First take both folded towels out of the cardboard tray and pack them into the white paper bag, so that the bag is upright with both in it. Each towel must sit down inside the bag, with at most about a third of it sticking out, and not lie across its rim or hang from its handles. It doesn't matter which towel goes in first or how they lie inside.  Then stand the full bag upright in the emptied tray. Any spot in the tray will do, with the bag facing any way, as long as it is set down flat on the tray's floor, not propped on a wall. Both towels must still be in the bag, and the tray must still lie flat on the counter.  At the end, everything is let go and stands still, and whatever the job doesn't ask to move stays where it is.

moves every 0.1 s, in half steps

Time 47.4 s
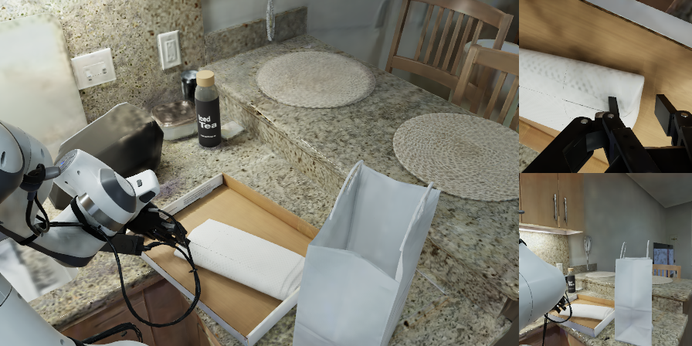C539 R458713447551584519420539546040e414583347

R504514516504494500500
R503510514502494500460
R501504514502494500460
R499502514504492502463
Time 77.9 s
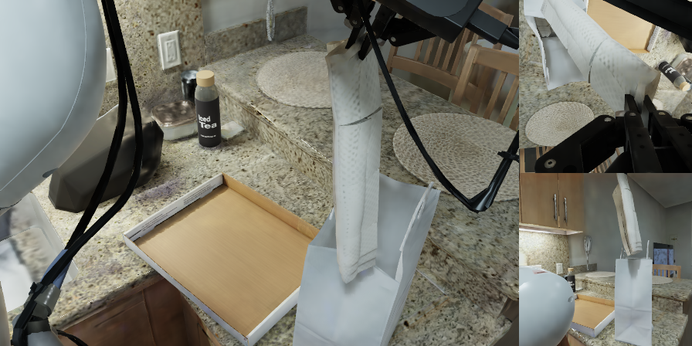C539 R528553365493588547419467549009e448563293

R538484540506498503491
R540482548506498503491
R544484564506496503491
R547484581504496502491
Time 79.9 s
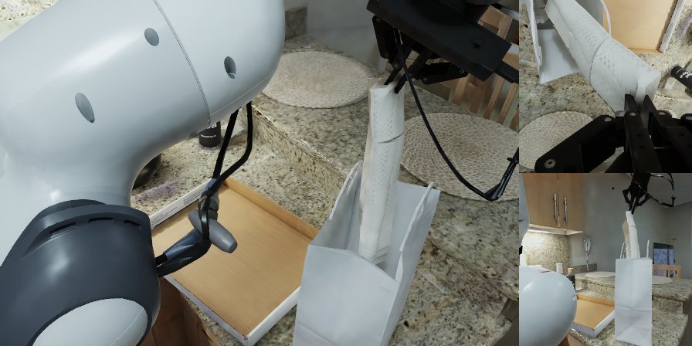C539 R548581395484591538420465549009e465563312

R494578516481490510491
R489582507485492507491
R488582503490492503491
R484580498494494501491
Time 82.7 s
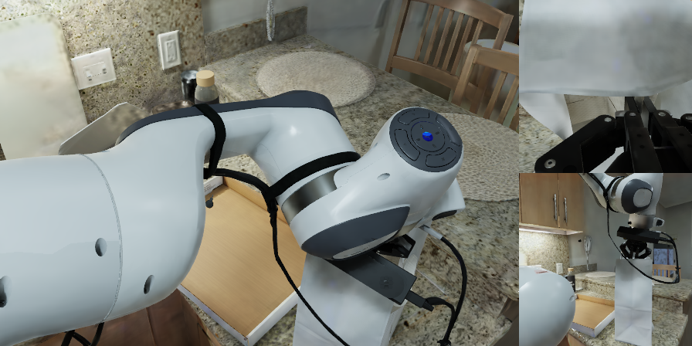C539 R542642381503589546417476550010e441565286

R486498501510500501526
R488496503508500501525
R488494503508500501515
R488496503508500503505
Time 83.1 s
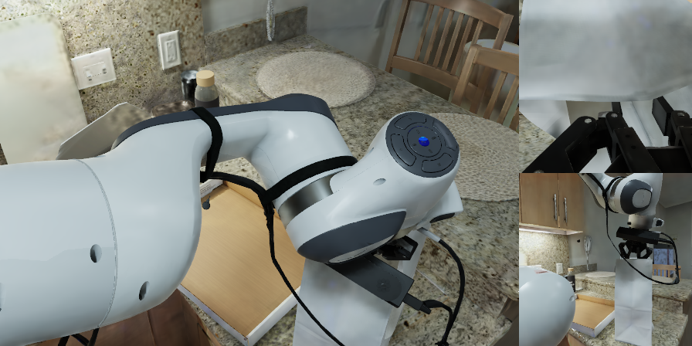C539 R541642381503588548417476550036e440566285

R490496503506498503500
R492498501
R496498502
R498500504
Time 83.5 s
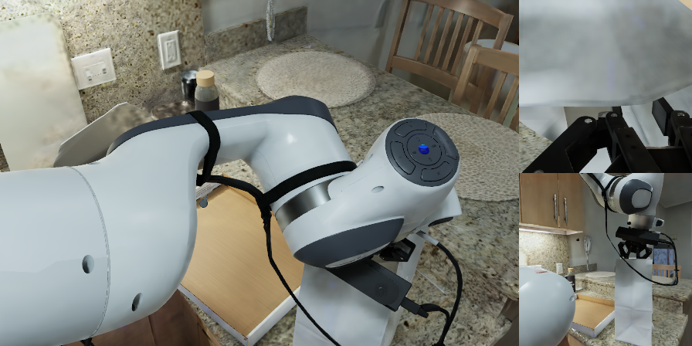C539 R540642381502587549417474549036e439566284

R498500504
R498500504
hold
hold
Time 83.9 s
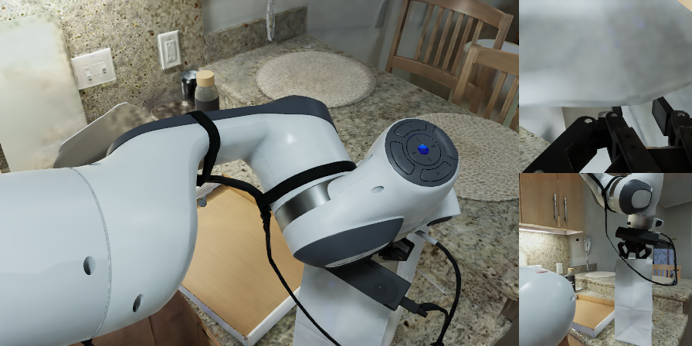C539 R540642381502587550417474549036e440566284

hold
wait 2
R493474491484500494500
R483446484469498491500
R474424477453498485500
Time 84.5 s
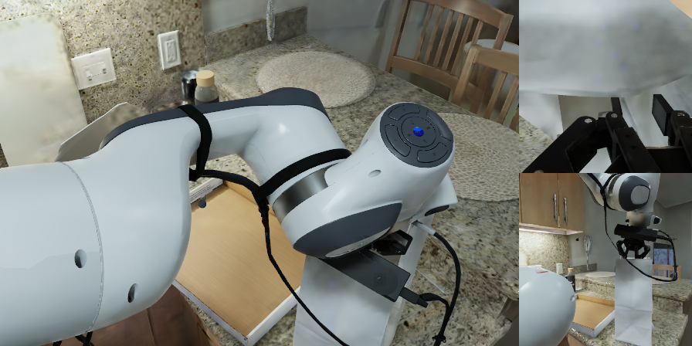C539 R539640381502588547415476548036e439566284

R473410471445500483500
R469414471443502489500
R469424471442504494500
R476446480452506501505
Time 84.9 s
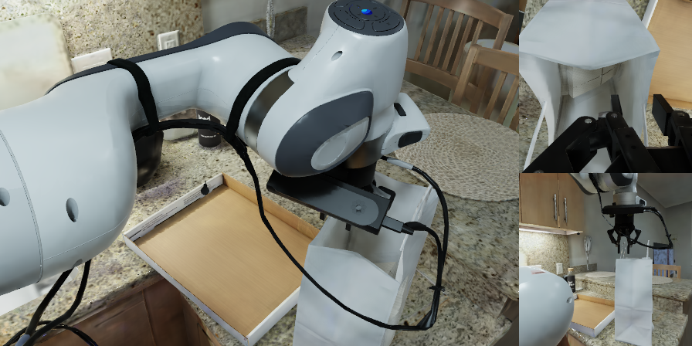C539 R530626379506597522412494548036e435566286

R487466487461506504505
R497484492469506505500
R503492492473508505500
R503492494474508503500
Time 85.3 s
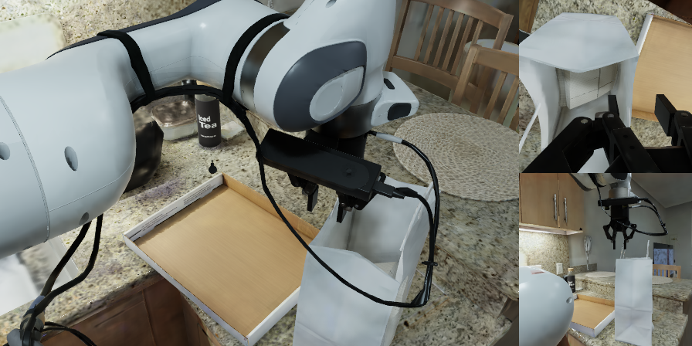C539 R527623379502599512412496548040e437565290

R501490494476508504500
R498488496476508504500
R503490494480508502500
R509492493484506498500
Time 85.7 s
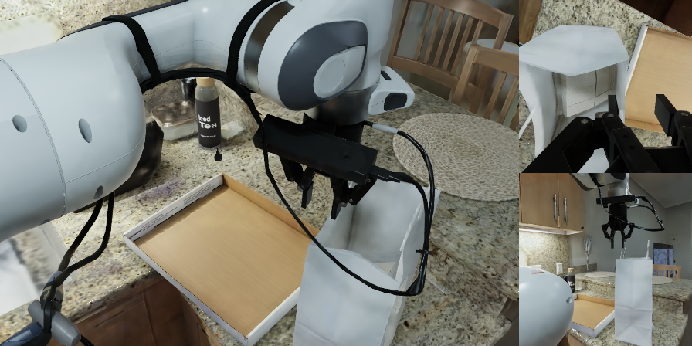C539 R525622379499600506413496548040e439564293

R513494491486506497500
R513496489488506497500
R511496489488506497500
R511498491488506497500
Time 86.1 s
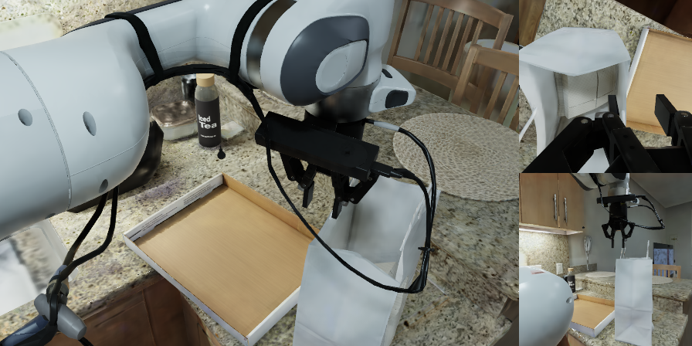C539 R525621379499600503413497549040e440564294

R509498493490506497500
R506498497494504497500
R504500498
hold
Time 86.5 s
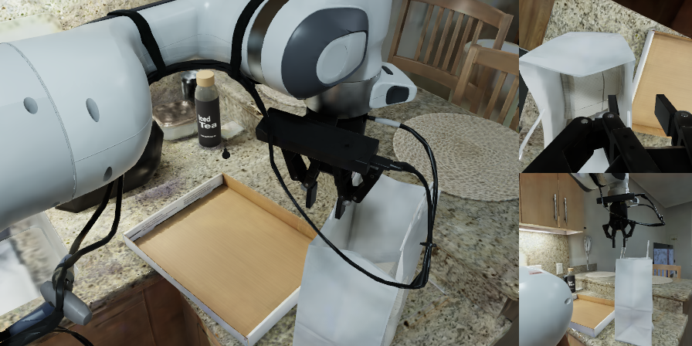C539 R526621378500600500414500551040e440563296

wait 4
R498530504
R497558508
R499558510
R501570512
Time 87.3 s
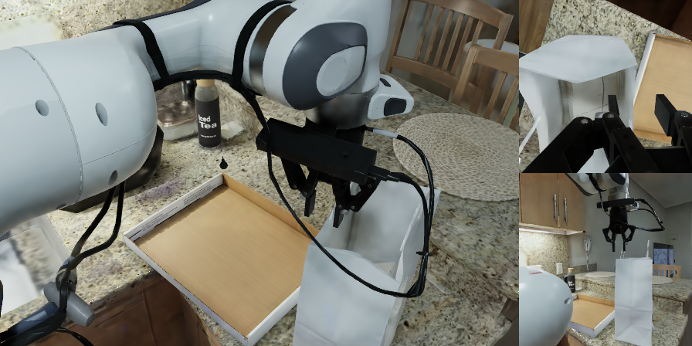C539 R526626378499600498414500551040e440563296

R501570512
R501560512
R501556510
R501550508
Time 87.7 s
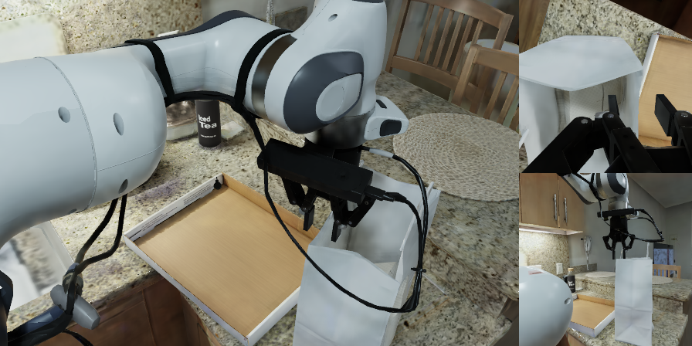C539 R526634379499600498414500551040e441563297

R499546508504500496500
R499534508
R499530508504500496500
R501528508504500496500
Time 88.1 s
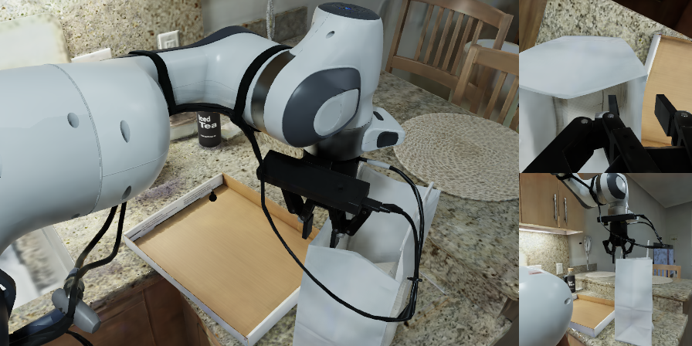C539 R526638379499600498414500551040e441563297

R501530506504502496500
R501530506504502496500
R501530506
R501530506
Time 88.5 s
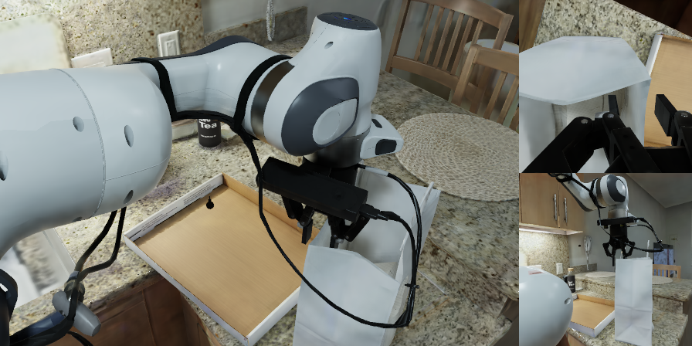C539 R526641379499600498414500551040e441563297

R501524506504500496460
R501518506504500496460
R501514506504500496463
R501510508504500496474
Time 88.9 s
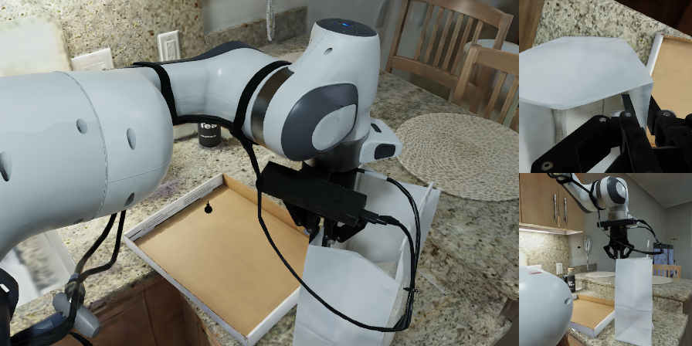C539 R526643379499600498414500551011e441563297

R501510508504500496484
R499508506504500498495
R500504504
R500504504
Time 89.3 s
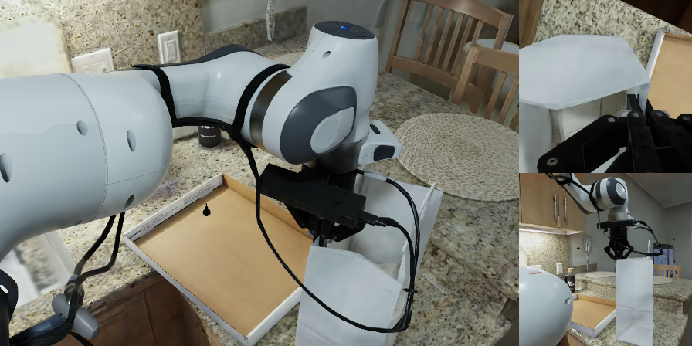C539 R526643380500600499414501551005e441563297

R500504504
R500504504
R500504504
R500504504
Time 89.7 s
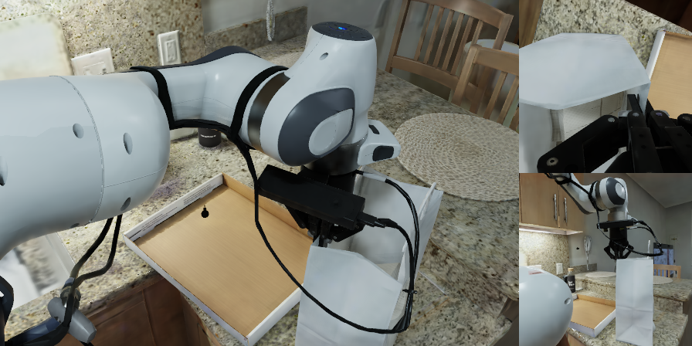C539 R526643380501600500414501551005e440563296

R500504504
R500504504
R500504504
R500504504
R500504504
R500504504
R500504502
R500504502
R500468502
R500432502
R500398502
R496370500
R477378514
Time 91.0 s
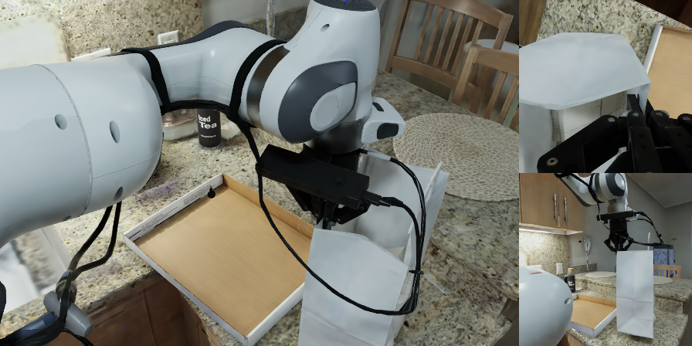C539 R527633381502600501414501551005e440563296

R461394528497504506496
R441430549497506506496
R428458561497506508496
R423476567497506508496
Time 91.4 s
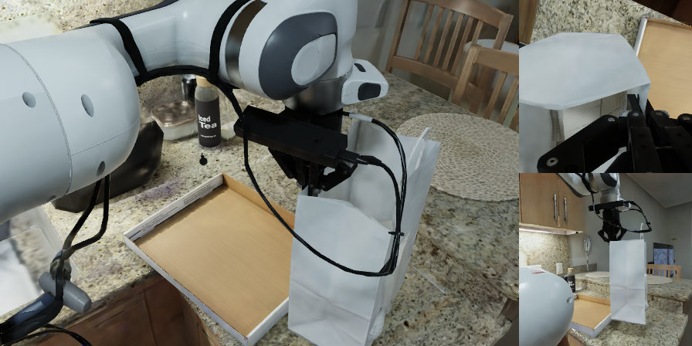C539 R520624388504600502415502553005e439563296

R423482567497506510496
R427484569497508510496
R429482570497508510496
R429482570497508508496
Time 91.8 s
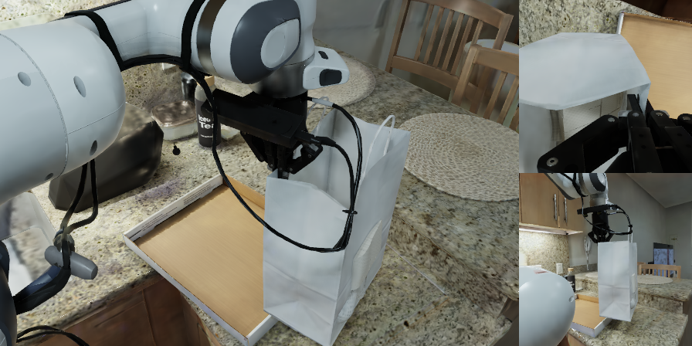C539 R511625397503600502417502556005e440563298

R429482572497508508496
R429480572497508508496
R429480574497508508496
R429482574497508510496
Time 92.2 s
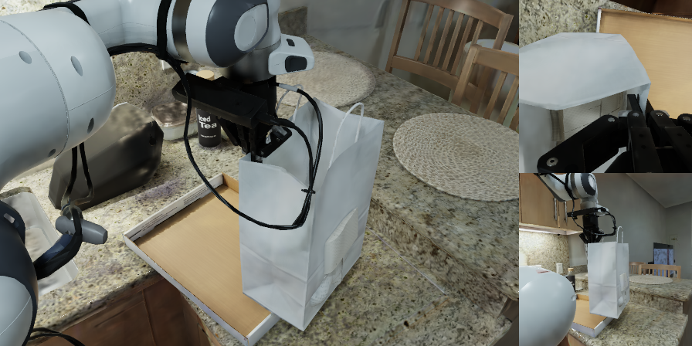C539 R500625409504600501420502560005e441563302

R431482574497508510496
R431482574497508510496
R430482576497508508496
R430482576497506508496
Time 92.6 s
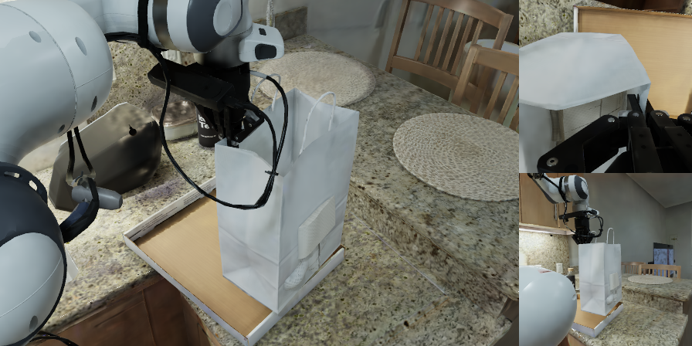C539 R491625418503600501422502563005e443562306

R430482576497506508496
R430484576497506508496
R437484572497508508496
R455484554497506508496
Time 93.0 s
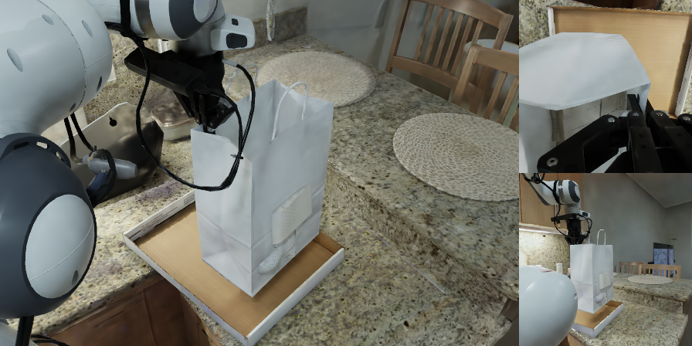C539 R481625428502600502424501565005e446562312

R463482547497504508496
R470482539497504506496
R472482536495504506496
R475482532496502504496
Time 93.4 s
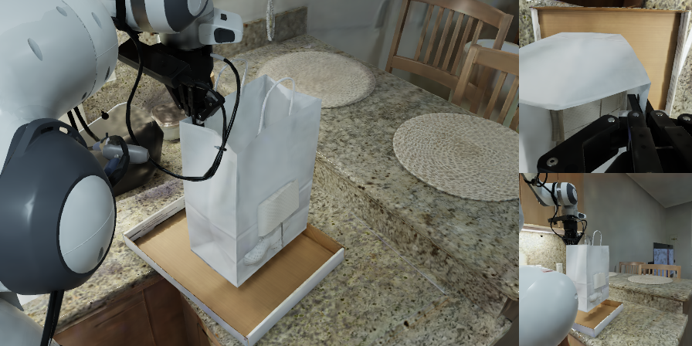C539 R475625435501600503426499567005e448562316

R479484526
R484484521
R488484517494502501496
R491484515
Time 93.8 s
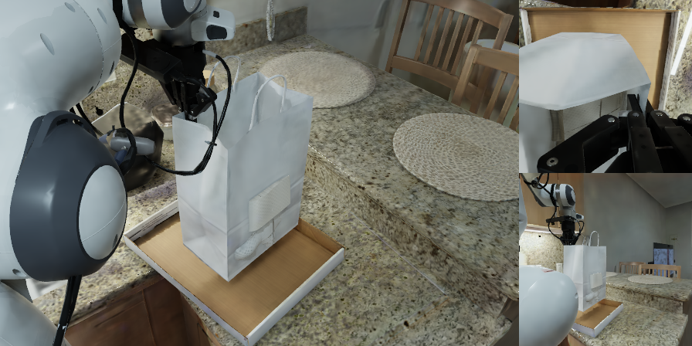C539 R471625439500600503427498568005e449562319

R493484513
R493484511
R497484506
R500484502
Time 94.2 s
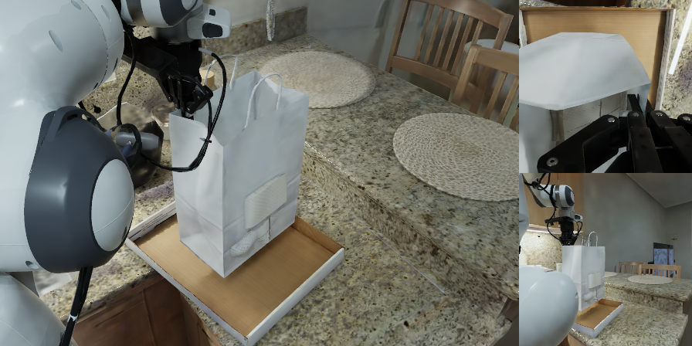C539 R470625441499600503427497568005e450563320

R502482498
R505482494494500499496
R505484494494500499496
R505484492494500499496
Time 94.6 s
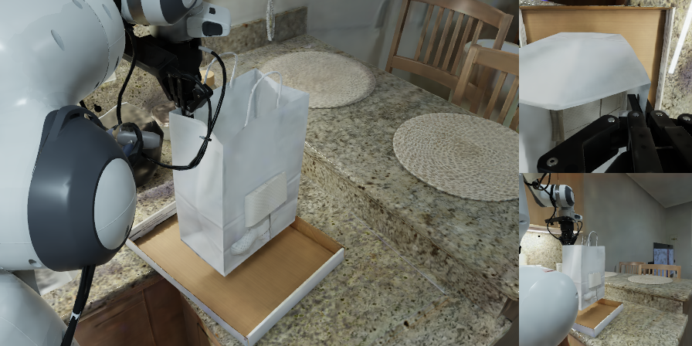C539 R470624441500600503427498568005e451563321

R503486492494500499496
R501490494
R500496496
hold
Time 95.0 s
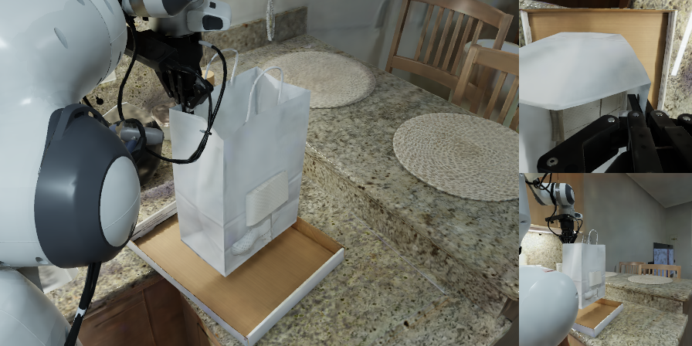C539 R470622441500600501427499568005e451563322

hold
hold
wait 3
R500526498
R500554498
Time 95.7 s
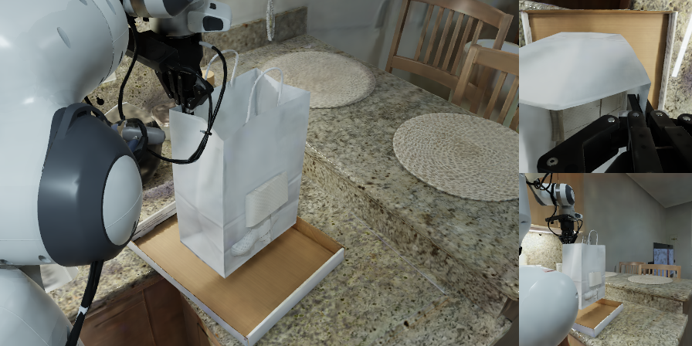C539 R470624440500600500427500568005e451563322

R500574498
R500580502
R500574502502500500496
R502550502
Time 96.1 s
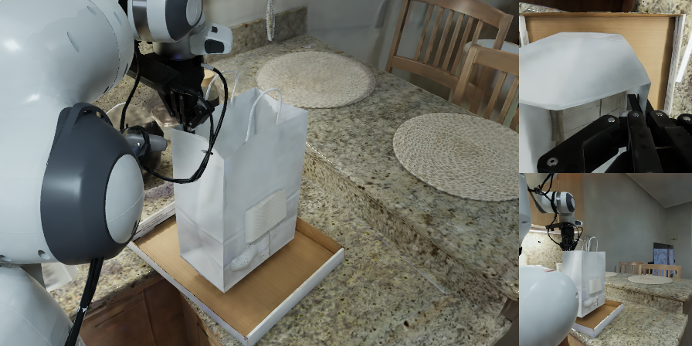C539 R470633440499600498427501568005e452563322

R502540502
R502534502
R502532502
R502532502
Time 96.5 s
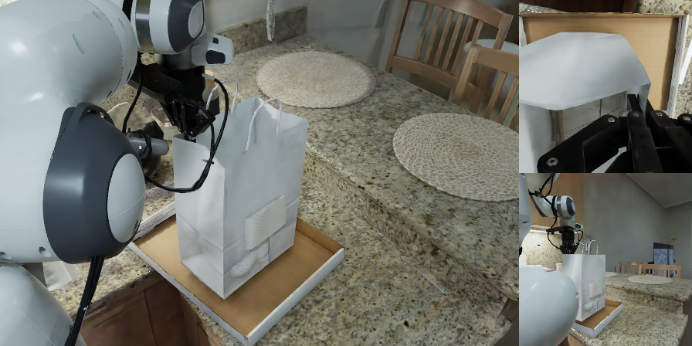C539 R470637440499600498427501568005e452563323

R502524502
R502524502
R502524502
R502526502
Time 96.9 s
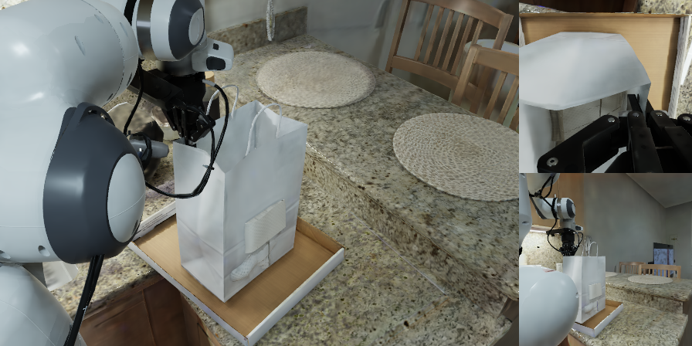C539 R470640440499600498427501568005e452563323

R502526502
R502520502504500498536
R502514504504500498536
R502512504504500498533
